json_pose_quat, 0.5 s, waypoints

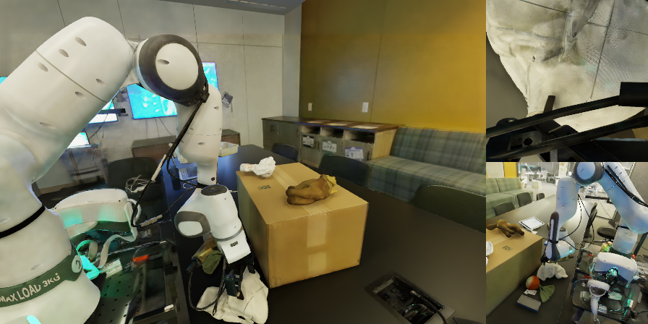R 426 8 50, 18 -11 -98, 74 67 6, 85. Camera 270 -430 613, 35 89 -31, 92 -38 -6
{"arm": {"position": [0.426, 0.008, 0.050], "rotation": [0.104, 0.404, 0.909, -0.015], "gripper": 0.085}}

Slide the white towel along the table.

{"arm": {"position": [0.429, 0.009, 0.050], "rotation": [0.105, 0.405, 0.908, -0.013]}}
